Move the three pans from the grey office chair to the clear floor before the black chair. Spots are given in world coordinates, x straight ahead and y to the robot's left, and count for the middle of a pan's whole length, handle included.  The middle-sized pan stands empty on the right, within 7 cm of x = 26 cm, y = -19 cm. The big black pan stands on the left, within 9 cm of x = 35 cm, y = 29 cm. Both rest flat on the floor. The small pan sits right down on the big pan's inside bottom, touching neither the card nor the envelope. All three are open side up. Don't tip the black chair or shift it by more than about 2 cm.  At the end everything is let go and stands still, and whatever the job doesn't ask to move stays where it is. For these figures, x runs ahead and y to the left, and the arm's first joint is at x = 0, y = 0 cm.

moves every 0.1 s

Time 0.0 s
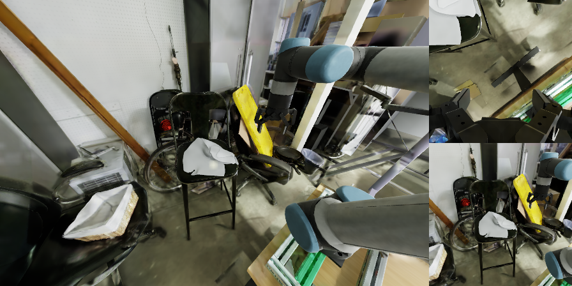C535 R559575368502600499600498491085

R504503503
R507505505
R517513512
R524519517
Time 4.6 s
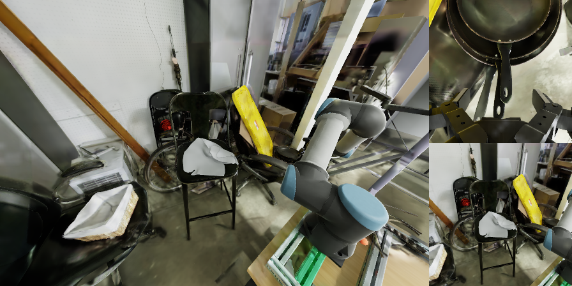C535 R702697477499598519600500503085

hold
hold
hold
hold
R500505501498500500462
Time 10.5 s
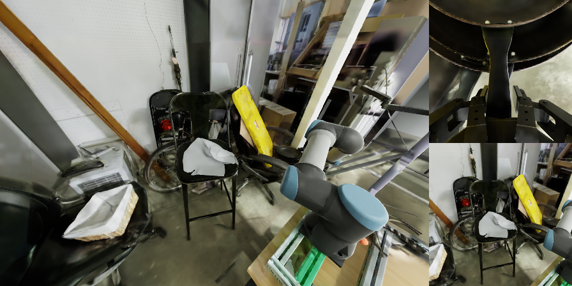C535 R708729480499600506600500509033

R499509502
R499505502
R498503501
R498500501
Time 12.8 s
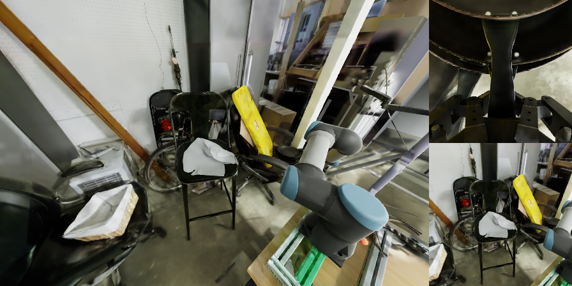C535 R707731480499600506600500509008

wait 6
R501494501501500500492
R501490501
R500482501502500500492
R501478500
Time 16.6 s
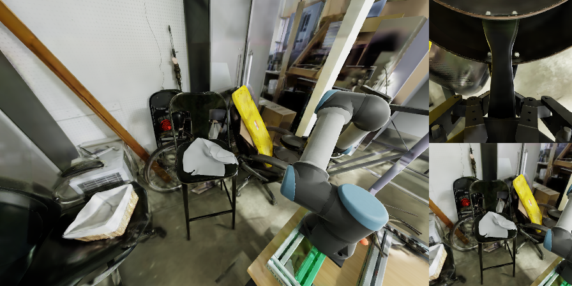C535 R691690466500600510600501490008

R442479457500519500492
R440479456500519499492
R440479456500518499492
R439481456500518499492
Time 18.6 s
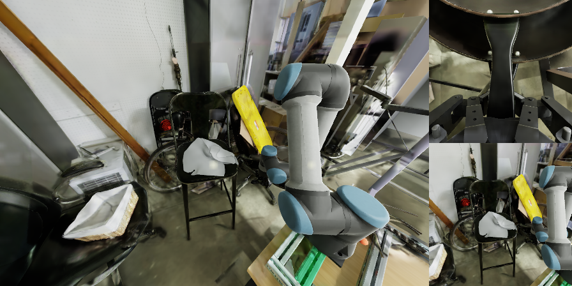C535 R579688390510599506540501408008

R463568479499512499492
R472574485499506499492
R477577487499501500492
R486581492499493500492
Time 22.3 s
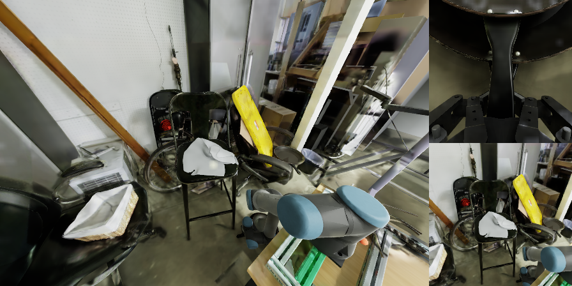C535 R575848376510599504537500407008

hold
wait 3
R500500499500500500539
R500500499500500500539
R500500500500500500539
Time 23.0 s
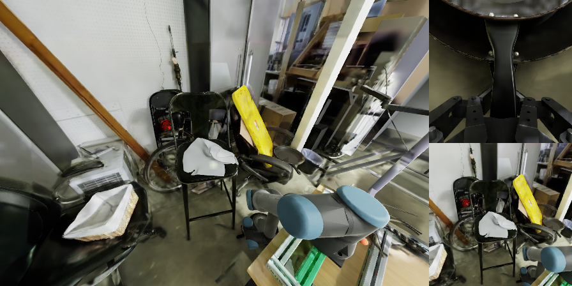C535 R576848376510599504537500407025

R500500500500500501528
R499500500499500501516
R499500500
R500500500
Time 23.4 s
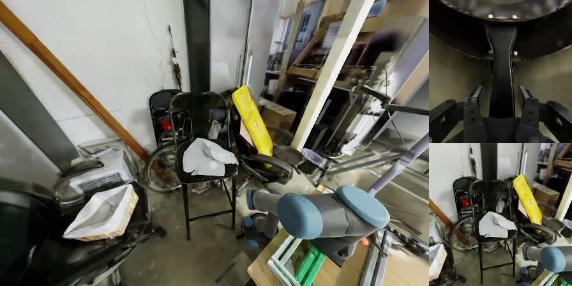C535 R575848376510599503537500407046

hold
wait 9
R499495500
R499490500
R499476502
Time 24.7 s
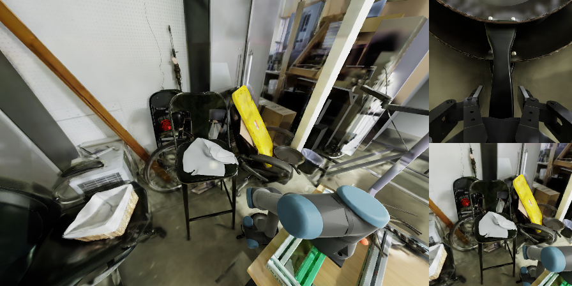C535 R575845376509600503537499407046

R499467504
R500450510501498500500
R502441515501496500500
R507432524500494501500
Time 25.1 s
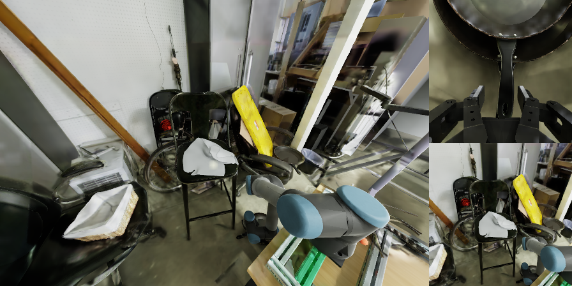C535 R576827379509600504540500408046

R511432530500493501500
R514431535500492501500
R515432536500492501500
R516432537500492502500
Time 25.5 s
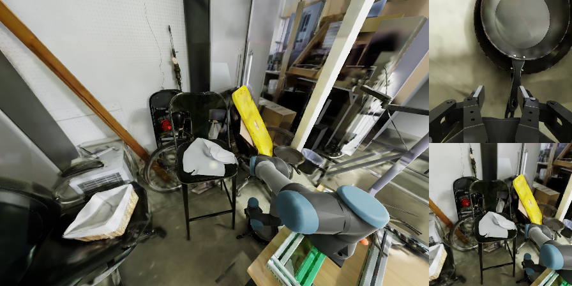C535 R581802391507600503549499413046

R517433537500491502500
R517432536500491502500
R518432535499491501500
R518431533499491501500
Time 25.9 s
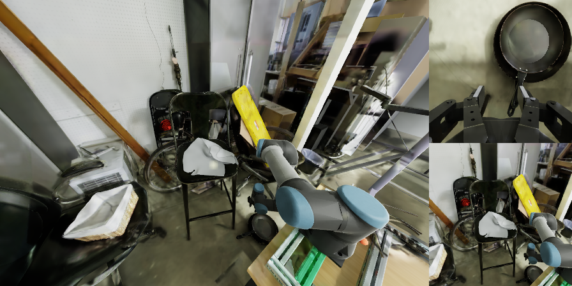C535 R587777404505600503559500419046

R519431532499491501500
R520430529499491502500
R521430527499491502500
R523429525499490501500
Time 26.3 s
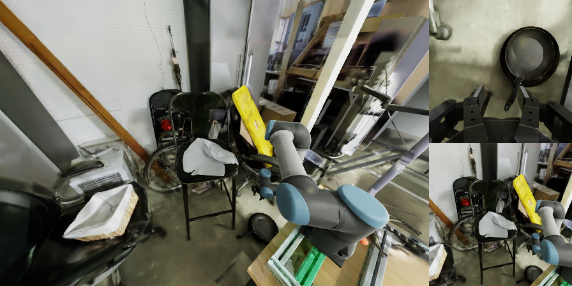C535 R595751414502600502568500427046

R524429523500490500500
R527430521500490500500
R529430519500490500500
R532431518500490500500
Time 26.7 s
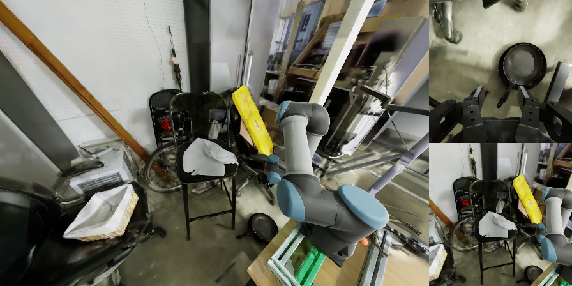C535 R605726421502600502577500436046

R534431517501490500500
R538434516502490499500
R541435516502490499500
R546440516502489499500
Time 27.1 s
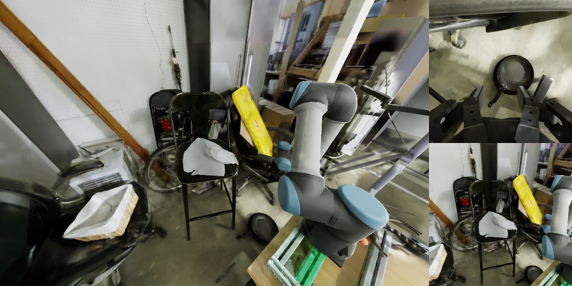C535 R616704426502600503584500445046

R551442517502489499500
R557451519503489498500
R561456521503489498500
R566468527504489498500
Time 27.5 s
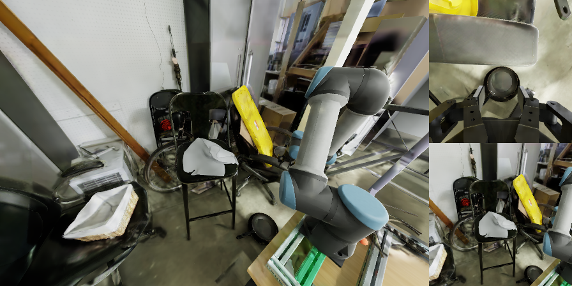C535 R639684434503600507591500459046

R568475530504489498500
R569490536504490499500
R568498539503490499500
R565512543503491499500
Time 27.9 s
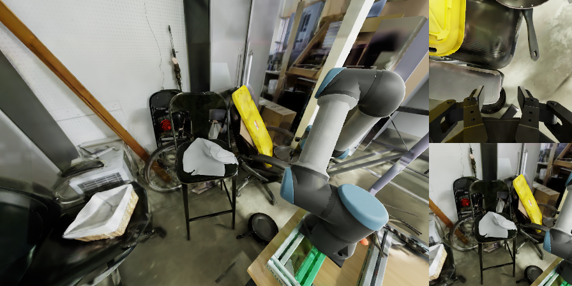C535 R661680445503599512595500470046

R562519543503492499500
R556532543503493499500
R553539543502494500500
R542549538501495500500
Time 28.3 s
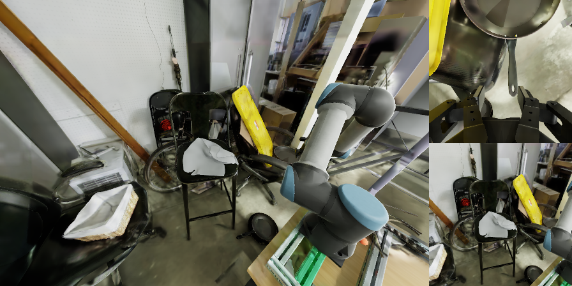C535 R685690463503599516598500480046

R534554533501496500500
R520552522
R513546516
R505532508
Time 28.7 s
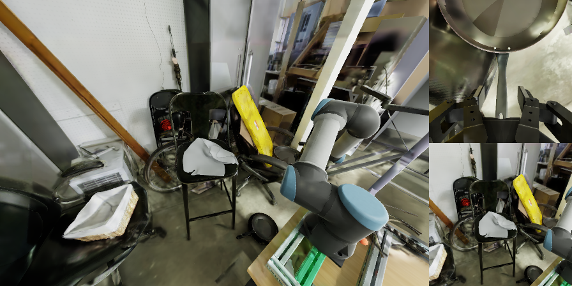C535 R693707471503599517599500483046

R502523505
R500512502
R499507501
R499504501
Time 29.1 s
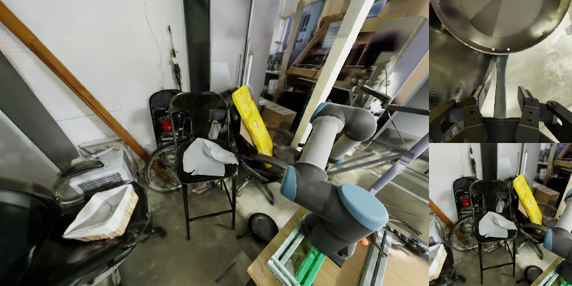C535 R693711472503599517599500483046

R499503500
R499503501
R499503501
R499502501
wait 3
R500505501
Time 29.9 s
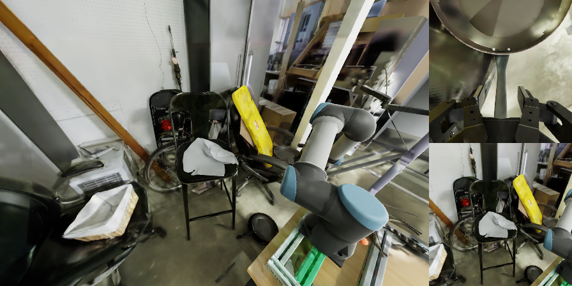C535 R693712472503599517599500483046

R500509502
R501520505
R502528508
R502538510
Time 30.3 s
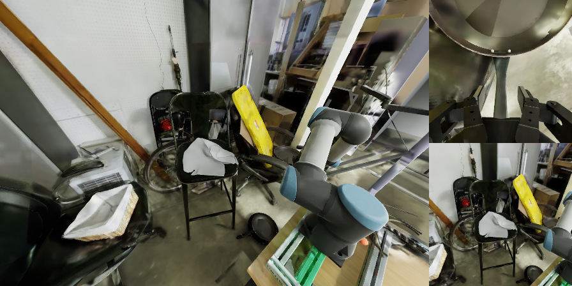C535 R693719474503599517599500483046

R502542510
R501537508
R501529506
R500520504
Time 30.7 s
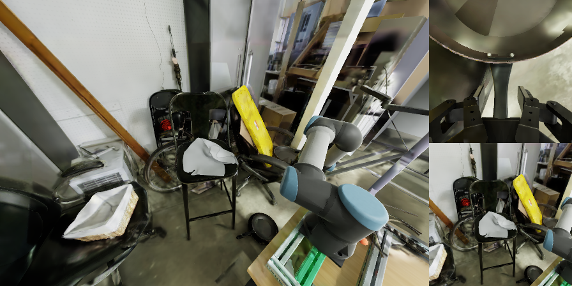C535 R694732477503599517599500483046

R500518504
R500514503
R500512502
R500507501
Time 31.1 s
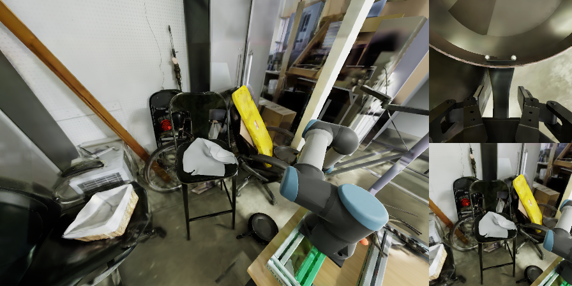C535 R694737478503598517599500483046

R500503500
hold
hold
R500501499500499500460
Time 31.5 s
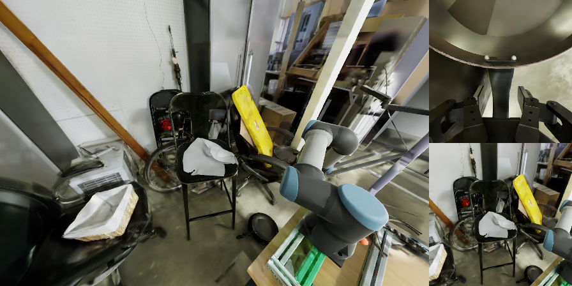C535 R694737478503598517599500483046

R500501499500499500460
R500501500500499500460
R500500499500500500469
R500500499500500500479
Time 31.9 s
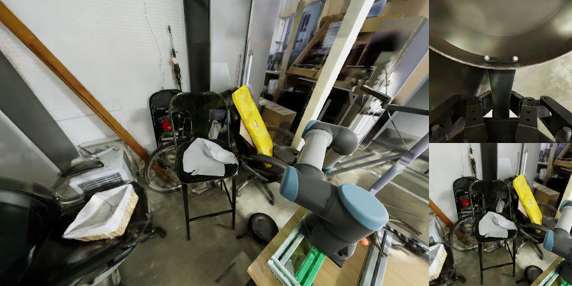C535 R694738478503599517599500484005

R500500500500500500492
R501498501
R501498501
hold
R501498502
R501498502
R501498501
hold
R501496501502500500499
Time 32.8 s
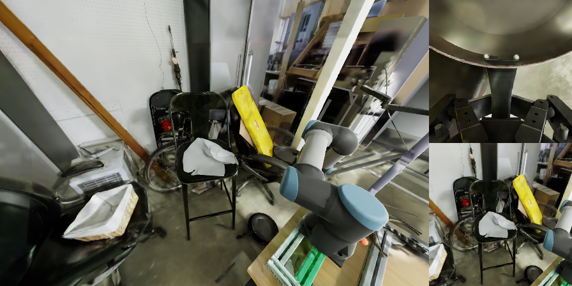C535 R694738478503598517599500484001

R501493502505500499499
R501488503508500499499
R501484504510500498499
R502480504510500498499
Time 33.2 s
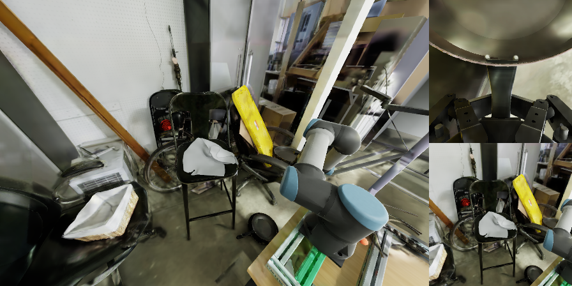C535 R694734479504597525599500484001

R502478503510500498499
R502474502508500499499
R502470503508500499499
R503459503506500499499
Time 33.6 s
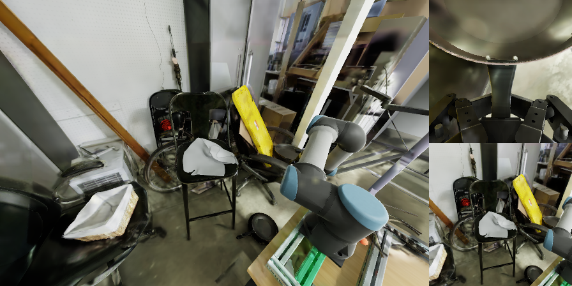C535 R694725479505593536599501484001

R503450502505500499499
R503441501504500499499
R502440500503500499499
R502446499
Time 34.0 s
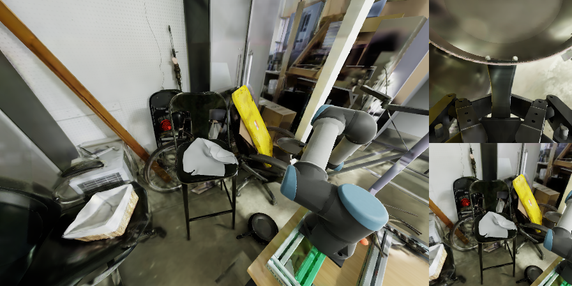C535 R694706479506592539599501484001

R502453499
R502467499
R502476500
R502488500
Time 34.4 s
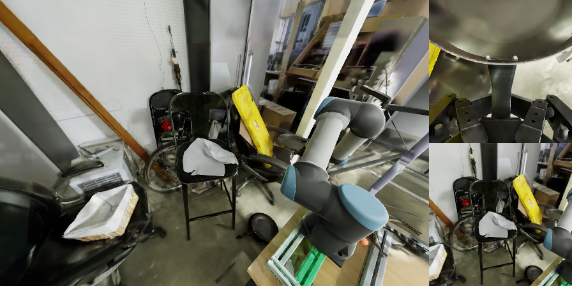C535 R694696478506592539599500484001

R502492501
R502496501
R502496501
R502496501
R502496501
R501497501
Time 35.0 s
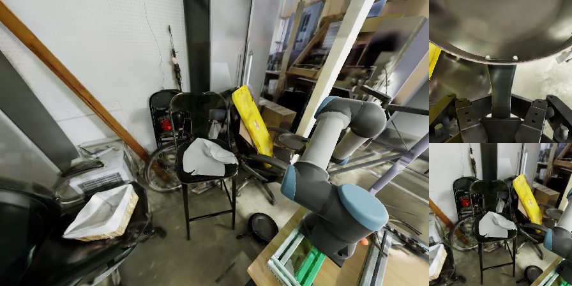C535 R694695478506592540599500484001

R501498501
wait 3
R498496497500499500499
R495494493500497500499
R488486483499492500499
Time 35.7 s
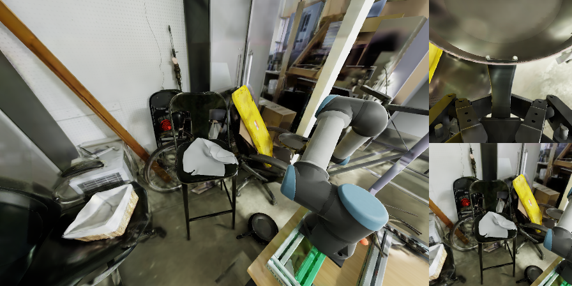C535 R693693477505592540599500487001

R483481476498488500499
R474471464498482500499
R469467457498479500499
R463462449498475500499
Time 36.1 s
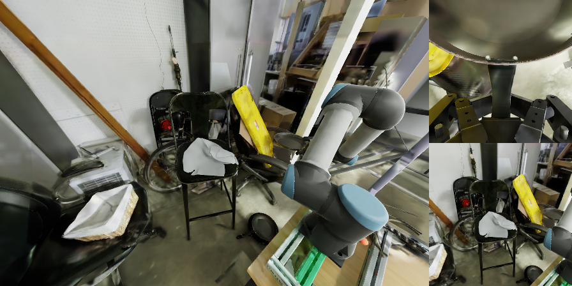C535 R683683463496593538600500510001

R460460446498473500499
R456460444499471500499
R455461444500471500499
R453464444500471500499
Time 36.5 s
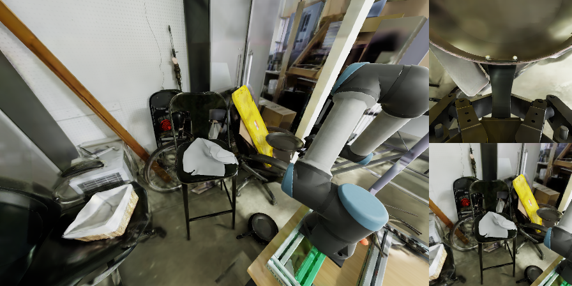C535 R668668443484593533590500545001

R452465443499470500499
R450468443499469501499
R449470443499468501499
R446473444500467501499
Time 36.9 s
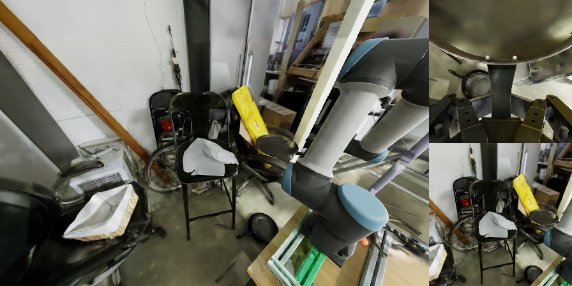C535 R650655422472593524565500576001

R444475444500467500499
R442479445499467501499
R440482445499467501499
R436487447499467501499
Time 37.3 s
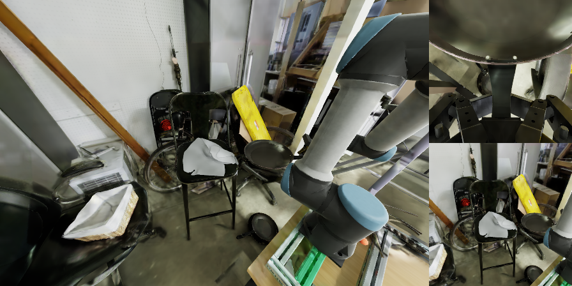C535 R630647402465593511528499596001

R434490447499467501499
R431496450499469501499
R430499451499470502499
R428507454498473502499
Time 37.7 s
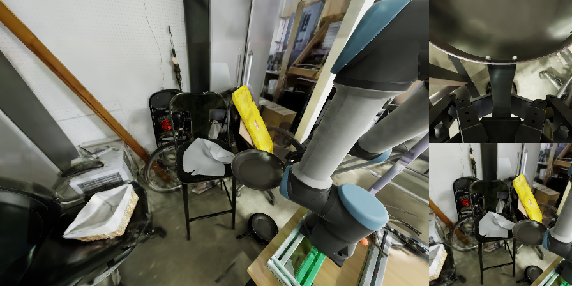C535 R606644385464593497489499599001

R428512456498474502499
R428523459498476501499
R430529462498477501499
R433541468498480501499
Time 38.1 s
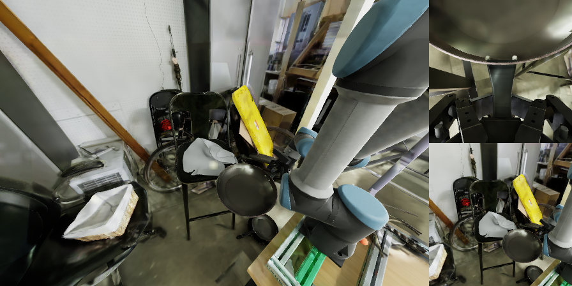C535 R581652372466593486460499592001

R437549472498482501499
R443560478498485500499
R449565482498487499499
R456571486498490499499
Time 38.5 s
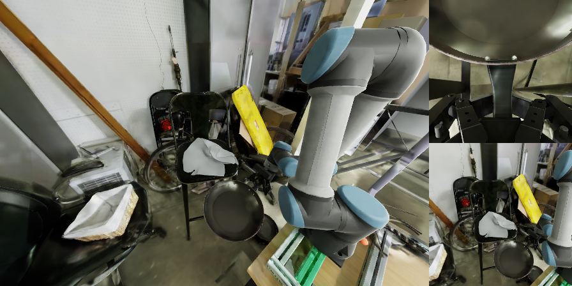C535 R563670367469593481445499583001

R460573488498491499499
R464576490498493499499
R467577491499494499499
R470579490499495499499
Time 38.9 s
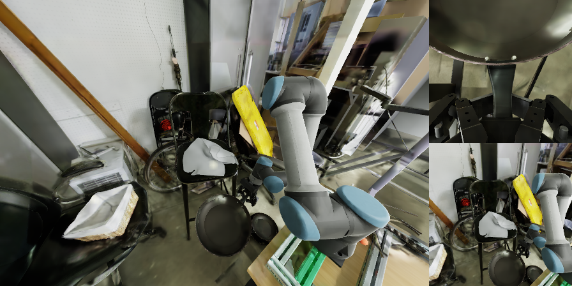C535 R548700366472594479436498577001

R472579489498495499499
R474579488497496500499
R476580487497497500499
R478580485
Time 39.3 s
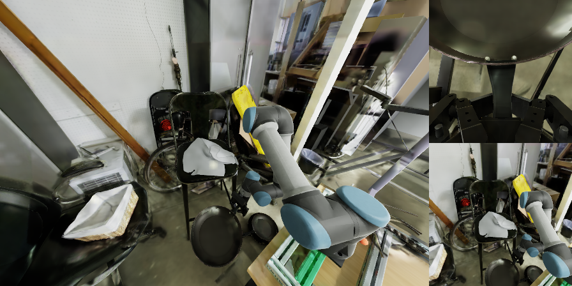C535 R538728364473594478433499574001

R479581483
R481581482
R482582481
R484582481
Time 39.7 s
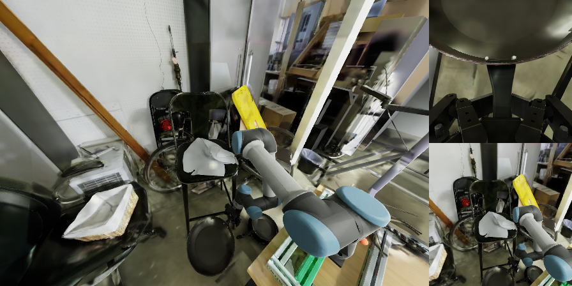C535 R530757362473594478433499574001

R485582481
R488583481
R489583481
R491583482499500498499
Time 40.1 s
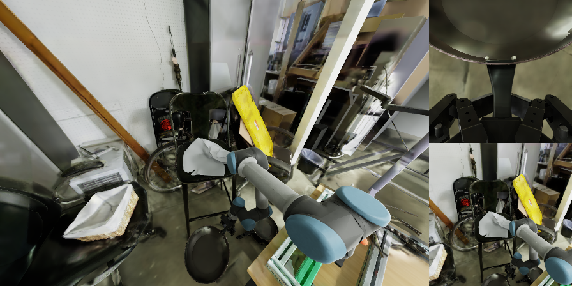C535 R525786359473594478433498574001

R492583483500500497499
R495584485500500497499
R497584486500500497499
R499576487500500496499
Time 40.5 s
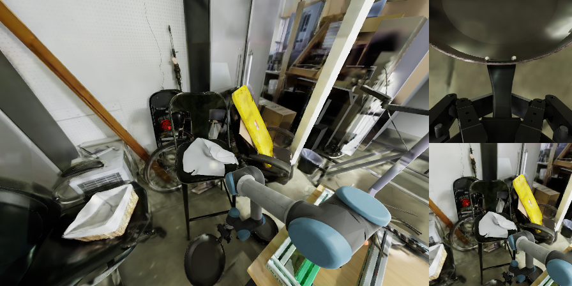C535 R521815358476595481433498574001

R501568487500500496499
R503553489500500497499
R504544489
R505533489499500498499
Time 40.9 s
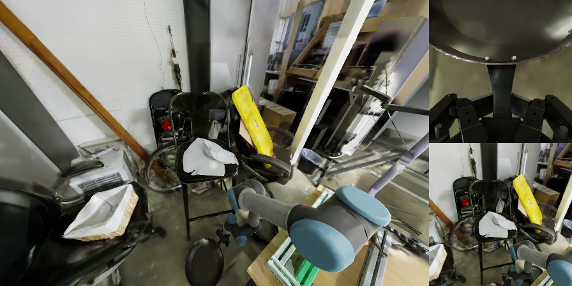C535 R520833359478596483433498574001

R505530488
R505527489499500497499
R505527489
R505524489
